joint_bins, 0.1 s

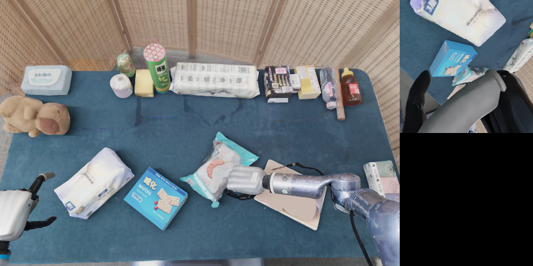R joints 65 -79 -14 -63 -126 57 51, 328 -127 68, -56 4 -83, 16 99 -5, 0, tips -18 102 99, -44 114 128, -43 84 83, -61 79 76, -72 80 61. L joints -3 -55 -1 -109 89 82 7, 297 374 215, 34 -53 -77, 92 3 39, 99, tips 21 74 137, 30 162 139, 29 76 82, 46 82 73, 59 83 56. Camera 236 -5 874, 36 0 -93, 2 -100 1

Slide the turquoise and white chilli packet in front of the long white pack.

127 121 127 137 128 129 129 0 128 128 128 128 128 128 128 128 128 128 128 128 128 128 128 127 128 130 131 132 127 125 216 128 130 127 129 125 129 128 128 128 128 128 128 128 128 128
